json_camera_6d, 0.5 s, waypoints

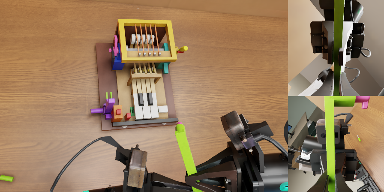R 80 129 403, -98 12 17, 10 -43 90, 8. L 79 160 418, 95 -22 -22, -11 43 -90, 7. Camera 860, 23 -28 -93
{"right": {"position": [0.080, 0.129, 0.403], "rotation": [-0.177, -0.896, -0.408, 0.104, -0.429, 0.897], "gripper": 0.008}, "left": {"position": [0.079, 0.160, 0.418], "rotation": [-0.292, -0.876, -0.384, -0.107, 0.429, -0.897], "gripper": 0.007}}

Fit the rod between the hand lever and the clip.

{"right": {"position": [0.080, 0.131, 0.403], "rotation": [-0.186, -0.897, -0.401, 0.099, -0.423, 0.901], "gripper": 0.000}, "left": {"position": [0.079, 0.160, 0.418], "rotation": [-0.292, -0.876, -0.384, -0.107, 0.428, -0.897], "gripper": 0.040}}
